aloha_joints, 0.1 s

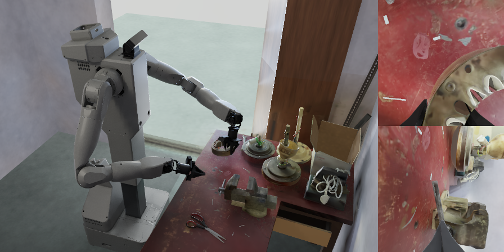R joints 2 -38 38 106 58 -24 5, 535 -123 75, 92 27 -28, 26 8 96, 0. L joints 48 33 -60 -76 -14 2 75, 638 90 94, -5 -36 -93, -87 47 -14, 34. Torso joints -240. Base. Camera 877 -1489 1365, -25 79 -56, 95 30 0
[0.846, 0.577, -1.056, -1.319, -0.245, 0.027, 1.317, 0.38, 0.040, -0.668, 0.668, 1.852, 1.012, -0.418, 0.079, 0.00, -0.240, 0.000, 0.000, 0.000]

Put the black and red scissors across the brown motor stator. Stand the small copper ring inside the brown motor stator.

[0.843, 0.581, -1.056, -1.314, -0.234, 0.026, 1.347, 0.00, 0.040, -0.668, 0.668, 1.852, 1.012, -0.418, 0.079, 0.00, -0.240, 0.000, 0.000, 0.000]
